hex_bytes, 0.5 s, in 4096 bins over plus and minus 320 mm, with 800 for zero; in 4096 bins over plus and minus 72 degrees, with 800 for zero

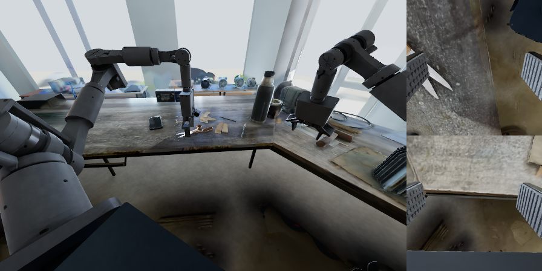R 425 323 476, 38 86 33, 65 0 -76, 81. L -66 375 566, 0 100 -1, -12 -1 -99, 81. Base. Head 29 35. Camera 460, 0 58 82, 100 0 0

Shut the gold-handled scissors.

8008008008008008000006AC60A8B78177F445B000800800800800800
